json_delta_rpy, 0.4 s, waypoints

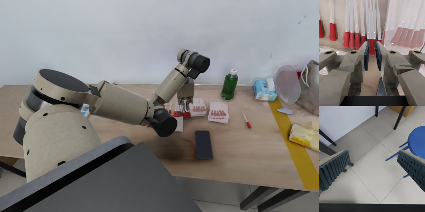R 553 -425 -36, 67 0 -74, -2 -100 -1, 76. L 535 454 57, 0 1 -100, 81 -59 0, 11. Base. Head 52 52. Camera 148 45 684, 34 60 -72, 78 -61 -15

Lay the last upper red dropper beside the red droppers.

{"right": {"position": {"x": -0.2, "y": -0.2, "z": 0.0}}, "left": {"position": {"x": 11.9, "y": 17.4, "z": -23.7}, "rotation": {"roll": -0.1, "pitch": 0.0, "yaw": 1.3}, "grip": 0.16}}
